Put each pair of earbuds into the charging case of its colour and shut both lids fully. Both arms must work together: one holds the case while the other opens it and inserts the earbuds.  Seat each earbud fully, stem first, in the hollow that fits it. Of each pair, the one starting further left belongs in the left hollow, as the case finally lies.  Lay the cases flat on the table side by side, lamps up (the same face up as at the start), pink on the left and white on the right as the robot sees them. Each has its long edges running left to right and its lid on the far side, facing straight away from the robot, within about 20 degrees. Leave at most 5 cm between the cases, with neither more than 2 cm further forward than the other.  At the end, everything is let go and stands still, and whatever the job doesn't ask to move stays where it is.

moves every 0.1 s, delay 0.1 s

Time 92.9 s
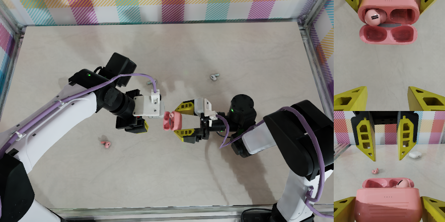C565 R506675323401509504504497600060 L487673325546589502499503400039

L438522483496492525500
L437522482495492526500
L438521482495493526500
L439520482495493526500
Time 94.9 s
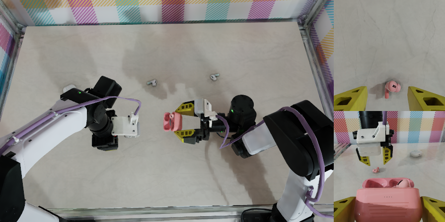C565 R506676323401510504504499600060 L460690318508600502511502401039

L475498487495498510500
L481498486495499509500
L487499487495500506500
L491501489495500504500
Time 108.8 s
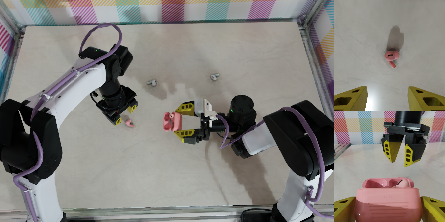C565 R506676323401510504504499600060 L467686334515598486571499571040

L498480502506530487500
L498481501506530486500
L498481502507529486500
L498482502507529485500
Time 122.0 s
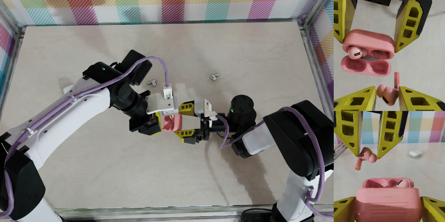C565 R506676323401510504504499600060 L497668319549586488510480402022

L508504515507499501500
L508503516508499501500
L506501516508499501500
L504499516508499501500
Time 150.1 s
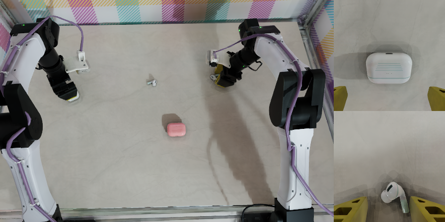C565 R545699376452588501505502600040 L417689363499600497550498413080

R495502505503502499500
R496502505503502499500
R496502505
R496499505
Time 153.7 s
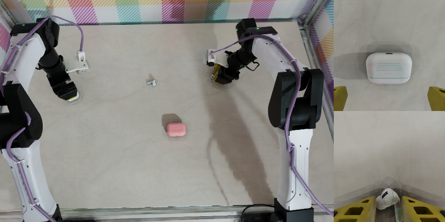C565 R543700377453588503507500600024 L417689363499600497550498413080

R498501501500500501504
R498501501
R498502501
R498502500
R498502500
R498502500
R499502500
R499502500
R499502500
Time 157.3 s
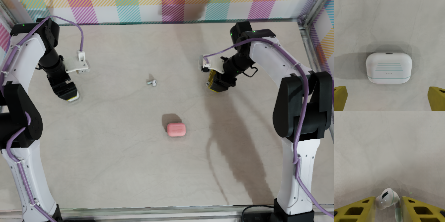C565 R537691365453588499508505600024 L417689363499600497550498413080

R482481470504506498500
R486481479505505498500
R480483492507505498500
R475488501507505498500
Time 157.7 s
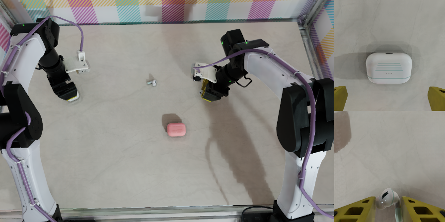C565 R530689355453588499509506599024 L417689363499600497550498413080

R467493499506505498500
R475492499505504498500
R477497503504505499500
R480501509504506499500
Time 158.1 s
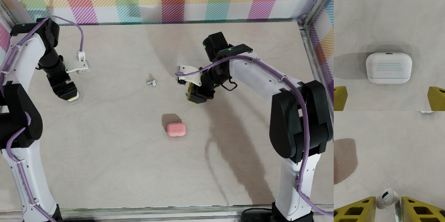C565 R518689353452588501509504599024 L417689363499600497550498413080

R479505512504506499500
R481507511503505498500
R488511511503504498500
R497511511504504498500
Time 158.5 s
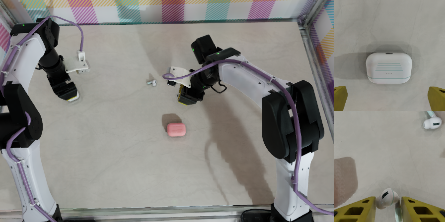C565 R511691353452588502512504599024 L417689363499600497550498413080

R503511512505504498500
R504511510505503498500
R505514506503503497500
R506515503502503497500
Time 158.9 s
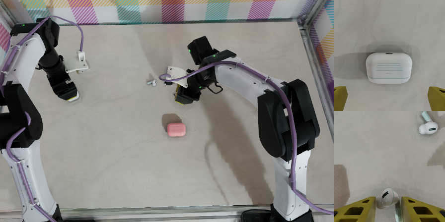C565 R509694355451587505513502599024 L417689363499600497550498413080

R506516503501502497500
R506515502501502497500
R506515503502502497500
R506511502502502497500
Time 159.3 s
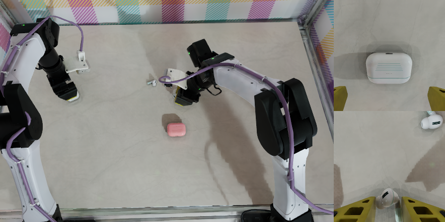C565 R509697355451587505514502599024 L417689363499600497550498413080

R507508502502502497500
R506506502502502497500
R507506501501502497500
R507506501501502497500
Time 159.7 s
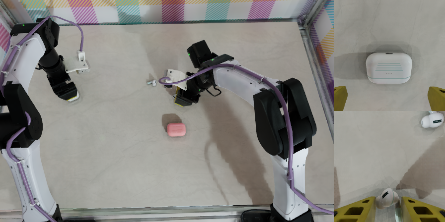C565 R509698356451587506514501599024 L417689363499600497550498413080

R507506501501502497500
R506505501501502497500
R504502502
R503500502
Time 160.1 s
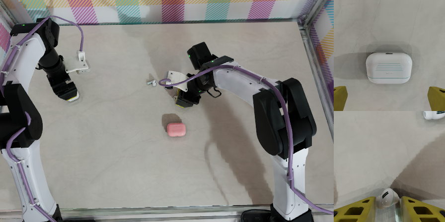C565 R510700355453588506515501599024 L417689363499600497550498413080

R501498502
R501498501
R500497501
R500497501
R500498501
R500498501
R500498501
R500498500
R500498500
R500498500
R500498500
R500498500
R500498500
R500498500
R499498500
R499498500
R499498500 L500509499
R500498500 L500516499
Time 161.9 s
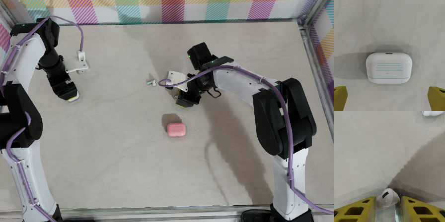C565 R510700356454589507516500599024 L417689363499600497550498413080

L500518499
L500515502
L500513504
L500513504
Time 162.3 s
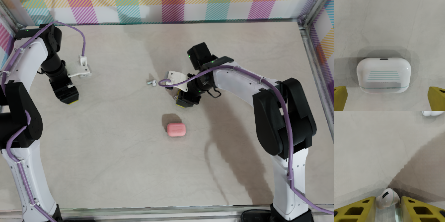C565 R510700356454589507516500599024 L417694362499600496550497413080

L500512504
L500510504
L500511503
L500513501
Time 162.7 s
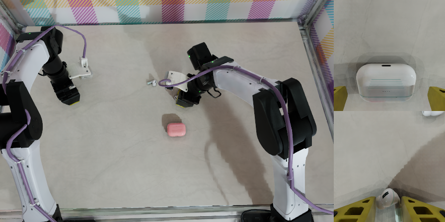C565 R510700356454589507516500599024 L417696362499600497550498413080

L500514501
L500512501
L500508501
L500505501
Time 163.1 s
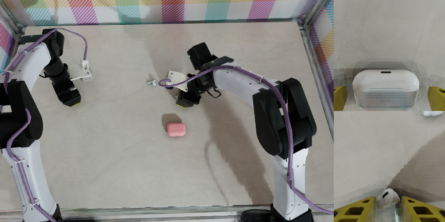C565 R510700356454589507516500599024 L417699362499600497550498413080

L500504501
L500504500
L500504500
L500504500
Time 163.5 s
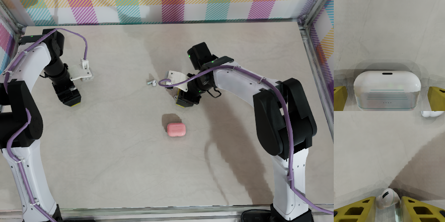C565 R510700356454589507516500599024 L417699362499600498550498413080

L500503500
L500502500
hold
hold
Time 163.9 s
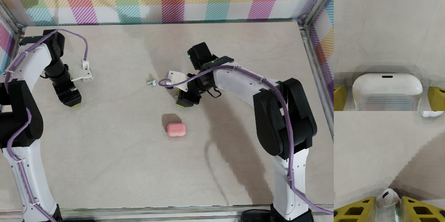C565 R510700356454589507516500599024 L417700362499600497550498413080

hold
L500500500500500500494
L500500500500500500494
L500500500500500500488
L500500500500500500488
L501500499500500500488
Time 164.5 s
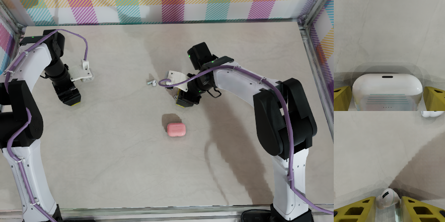C565 R510700356454589507516500599024 L417700362499600497550498413068

L500500500500500500488
L500500500500500500488
L500499500500500500488
L500499500500500500494
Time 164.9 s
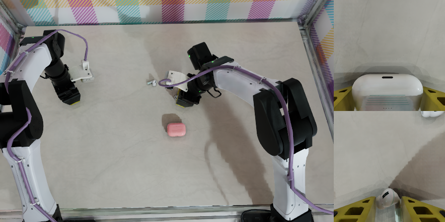C565 R510700356454589507516500599024 L417700362499600497550498413060

L500499500500500500494
L500499500500500500494
L500499500500500500504
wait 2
L500493500
L500487500
L501475500
L501463500
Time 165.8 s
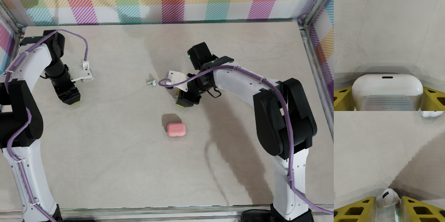C565 R510700356454589507516500599024 L417700362499600497550498413060

L515463494500503500500
L528468486500506500500
L534474480499507500500
L543472478501509500500
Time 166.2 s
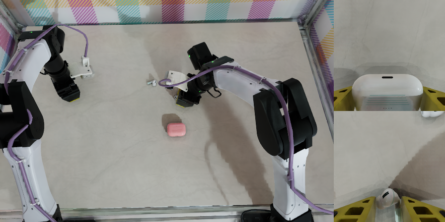C565 R510700356454589507516500599024 L420696362499600496548497412060

L544469480503509500500
L542470482503508500500
L542473484504508500500
L542477484504508500500
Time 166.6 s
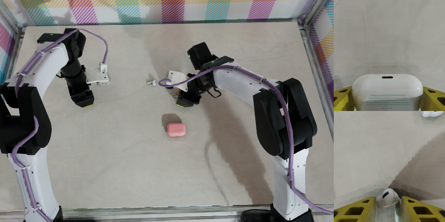C565 R510700356454589507516500599024 L434693356498600494537495407060

L541479482504509500500
L542479484505509499500
L542479486506509499500
L542480488507509498500
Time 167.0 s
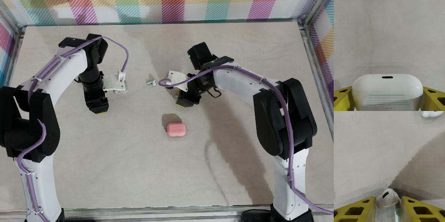C565 R510700356454589507516500599024 L446693350497600492527493404060

R500499500500500500517 L543482489507509498500
R500499500500500500517 L544484488507509498500
R500499500500500500511 L543485489506509498500
R502491500 L542489488506508498500
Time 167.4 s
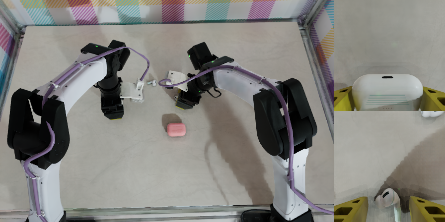C565 R510700356454589507516500599040 L461693344496600492514493401060

R505486499 L538493490506507498500
R506483499 L532495492506506498500
R506480498 L520501497505503498500
R508481498 L510506501505500498500
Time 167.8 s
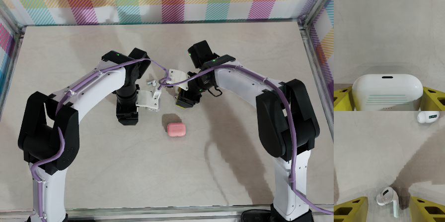C565 R510697356453588508516499599040 L472695340496600494504494400060

R508482498 L504508503504499498500
R507484500 L504507504504499498500
R506484501 L504503505504499498500
R505484502 L504501505504499499500
